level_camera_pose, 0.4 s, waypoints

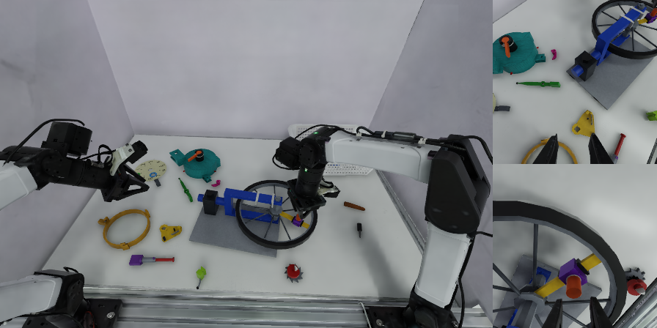R 169 552 422, 0 100 -1, 33 -1 -94, 25. L -264 455 429, 60 67 43, 57 1 -82, 22. Camera 666, 2 66 75, 100 -2 0
R542638356500600499533499406025 L434614357560567543557501418022

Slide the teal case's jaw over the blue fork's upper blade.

R542637355499600500534500406024
